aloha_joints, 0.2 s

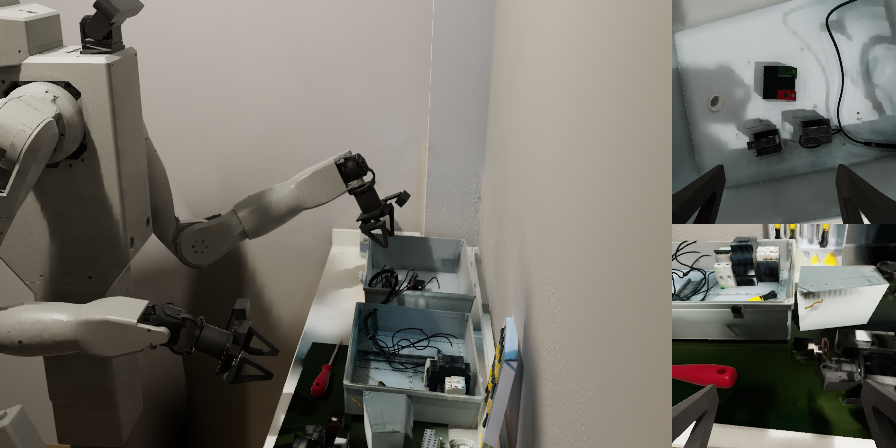R joints 30 -3 -2 124 -5 -25 1, 450 -240 132, 93 2 -36, 1 -100 -2, 90. L joints 24 -3 20 -90 -87 53 86, 677 354 167, 45 -3 -89, -27 -96 -10, 68. Torso joints -193. Base. Camera 655 -1541 897, -6 94 -34, 100 6 0
[0.422, -0.054, 0.358, -1.570, -1.522, 0.922, 1.493, 0.76, 0.531, -0.061, -0.039, 2.169, -0.082, -0.436, 0.013, 1.00, -0.193, 0.000, 0.000, 0.000]

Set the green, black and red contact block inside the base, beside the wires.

[0.527, -0.061, 0.403, -1.406, -1.618, 0.908, 1.524, 0.77, 0.531, -0.061, -0.039, 2.169, -0.082, -0.436, 0.013, 0.99, -0.193, 0.000, 0.000, 0.000]
